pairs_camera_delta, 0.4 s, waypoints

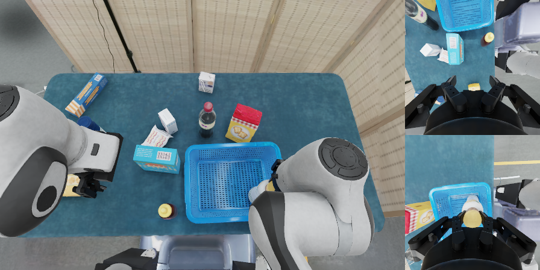R 206 156 614, 0 37 93, -8 92 -37, 34. L -244 88 539, -1 37 93, -10 93 -37, 85. Camera 848, 2 -36 -93

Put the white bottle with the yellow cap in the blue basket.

R: position x=-5 y=+4 z=+9 rotation rx=+0.8 ry=-0.7 rz=+1.0 grip=-34
